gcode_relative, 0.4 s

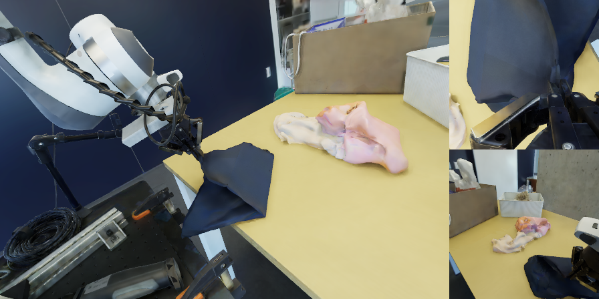R 461 127 100, 34 -10 -94, -80 50 -34, 8. Camera 297 -348 374, 40 78 -49, 81 -55 -22

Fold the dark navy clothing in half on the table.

G91 G1 X-10.7 Y13.9 Z-35.2 A-2.4 B0.7 C0.9 S0.0
